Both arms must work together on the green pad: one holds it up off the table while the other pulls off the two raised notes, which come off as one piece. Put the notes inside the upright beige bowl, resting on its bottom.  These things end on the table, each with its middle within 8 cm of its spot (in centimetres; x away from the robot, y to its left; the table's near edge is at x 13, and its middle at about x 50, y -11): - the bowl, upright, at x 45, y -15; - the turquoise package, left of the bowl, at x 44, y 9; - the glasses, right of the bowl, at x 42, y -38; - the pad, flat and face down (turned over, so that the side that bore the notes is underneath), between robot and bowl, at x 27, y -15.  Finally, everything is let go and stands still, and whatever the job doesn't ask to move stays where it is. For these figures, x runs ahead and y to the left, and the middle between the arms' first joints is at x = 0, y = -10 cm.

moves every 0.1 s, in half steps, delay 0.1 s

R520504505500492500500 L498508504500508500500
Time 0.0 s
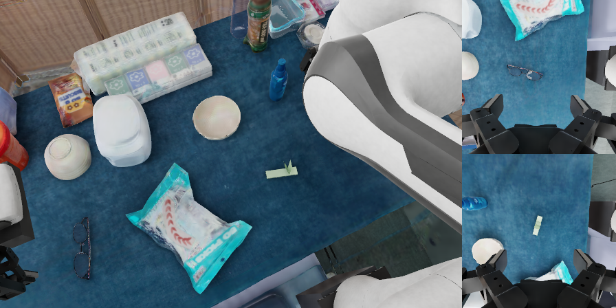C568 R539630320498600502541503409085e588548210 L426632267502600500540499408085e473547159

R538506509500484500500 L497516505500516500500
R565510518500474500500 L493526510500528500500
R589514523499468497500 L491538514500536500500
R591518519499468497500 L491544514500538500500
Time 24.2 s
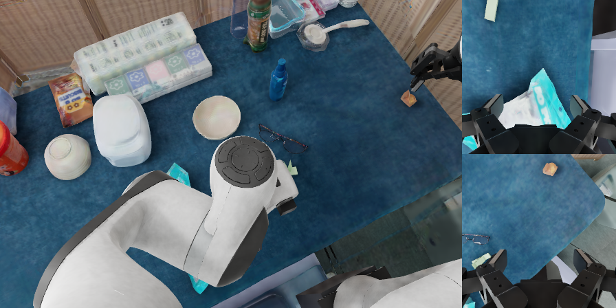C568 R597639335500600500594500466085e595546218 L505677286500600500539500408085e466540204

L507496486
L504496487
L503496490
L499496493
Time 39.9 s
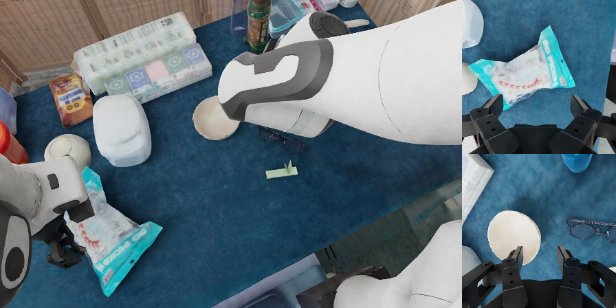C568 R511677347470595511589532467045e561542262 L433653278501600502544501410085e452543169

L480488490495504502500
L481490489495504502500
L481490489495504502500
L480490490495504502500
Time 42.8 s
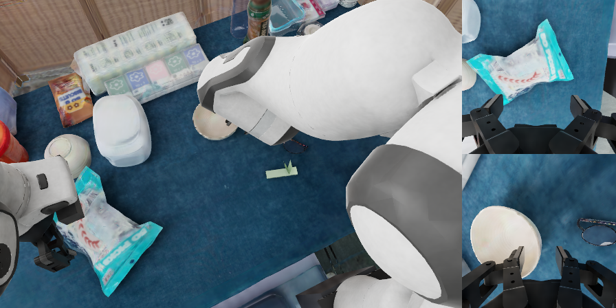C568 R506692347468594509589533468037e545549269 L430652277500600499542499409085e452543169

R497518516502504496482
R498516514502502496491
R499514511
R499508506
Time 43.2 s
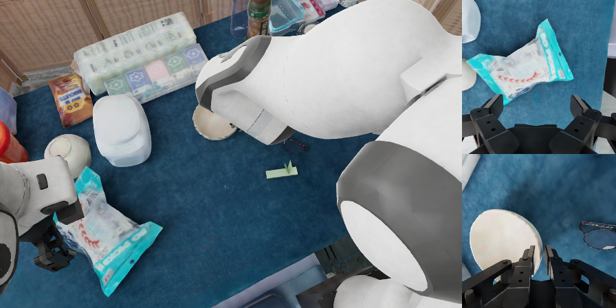C568 R506693348469594510589533468014e544550270 L430652277500600499542499409085e452543169

hold
hold
R500494500
R501494498
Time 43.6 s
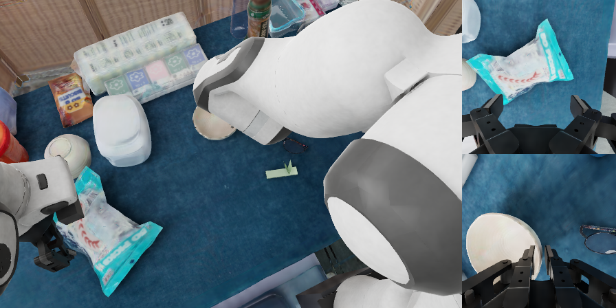C568 R506695349470595511589532468014e542551271 L430652277500600499542499409085e452543169

R501494498
R502496496500500500492
R500496496500500500492
R500496496500500500494
R503498495
R503500493
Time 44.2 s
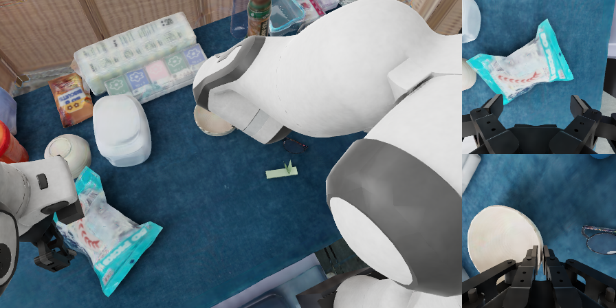C568 R505694349470595511589532468007e543551271 L430652277500600499542499409085e452543169

R503500495
R503500495
R502500496
R502498496
R502500496
R502500496500500500490
R502500496
R502500496
hold
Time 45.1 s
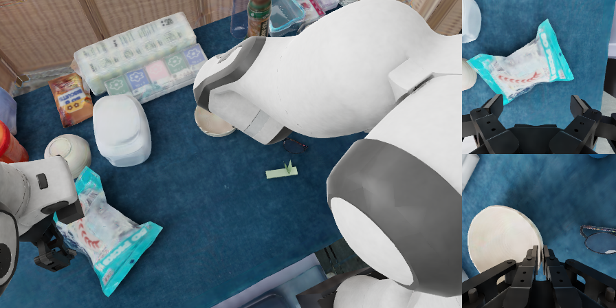C568 R506694349470595511589532468006e543550271 L430652277500600499542499409085e452543169

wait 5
R498484499
R498468499
R498436499
R499408502
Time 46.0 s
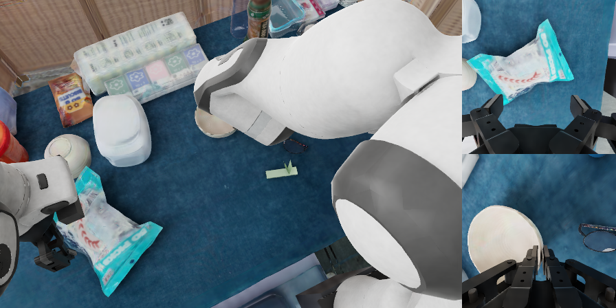C568 R506693348471595511590531469006e544549270 L430652277500600499542499409085e452543169

R499400502
R499402497499504506494
R500424491497504505494
R503444490496504505494
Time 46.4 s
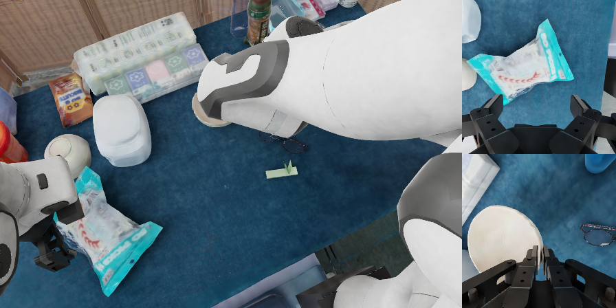C568 R505681350471595513590532470006e553545265 L430652277500600499542499409085e452543169

R504468491494504504494
R503484493495502502494
R504492497
R503496499
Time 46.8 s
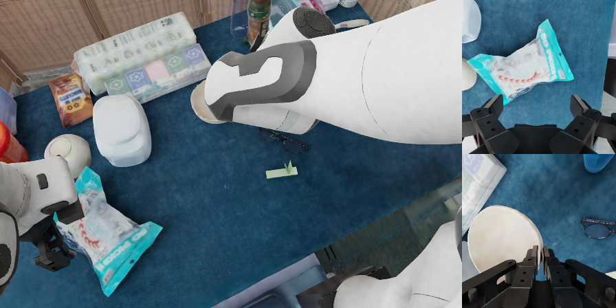C568 R505676349469594512589533469006e559543262 L430652277500600499542499409085e452543169

R502496501
R503494504
R503494504
R500494504
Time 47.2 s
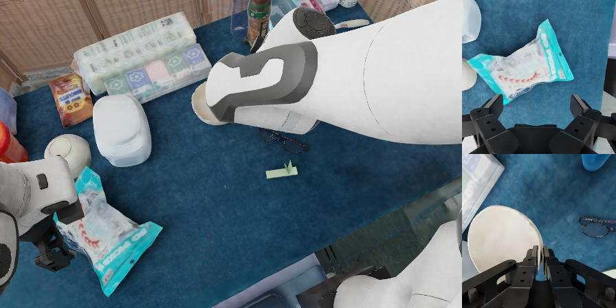C568 R506676348470595511589532468006e559543262 L430652277500600499542499409085e452543169

R497494505
R496496505
R496498505
R496500503
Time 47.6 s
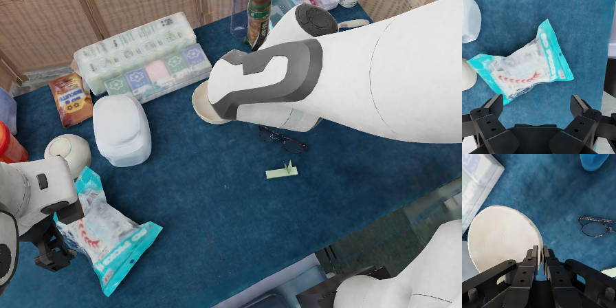C568 R506675348469595511589533468006e560542262 L430652277500600499542499409085e452543169

hold
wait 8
R492502480
R482502458
R471502431
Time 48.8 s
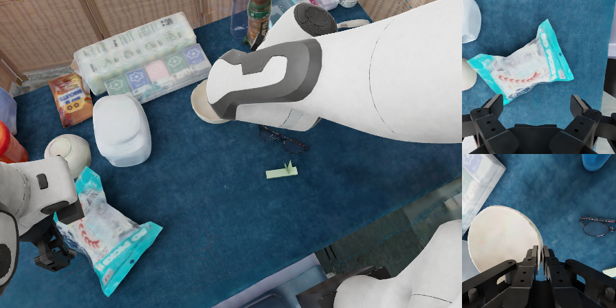C568 R505675348469595511589532468006e560542262 L430652277500600499542499409085e452543169

R465500410
R464496399
R475490417
R480492417505502504494
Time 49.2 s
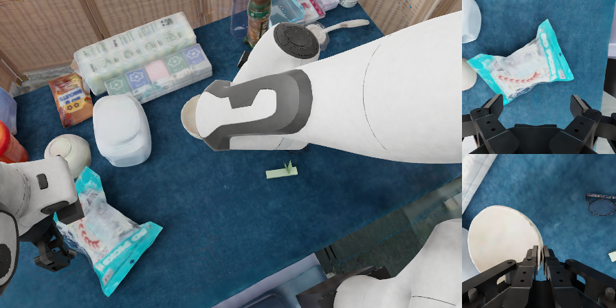C568 R499677338471595509590530468006e560542259 L430652277500600499542499409085e452543169

R481494415505502504494
R480496417505502504494
R482520422
R485538435505500504494
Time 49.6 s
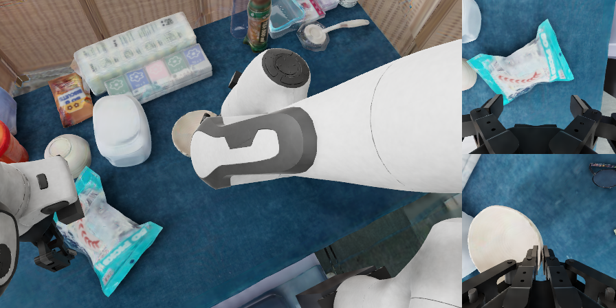C568 R494678325471595509589530467006e562541256 L430652277500600499542499409085e452543169

R493540454
R502550477506498501494
R511552496508498497494
R510552507508498497494
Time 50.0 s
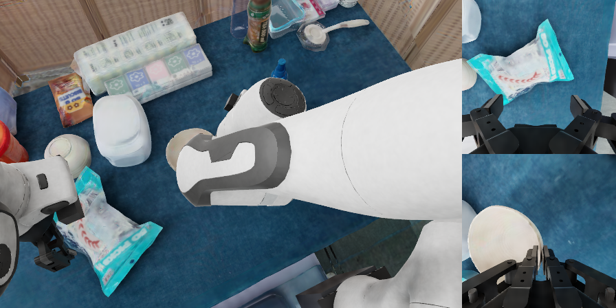C568 R492682318468594508588533466006e558542256 L430652277500600499542499409085e452543169

R506542512509498495494
R503536512509498495494
R502532510506498496494
R505530509506498496494
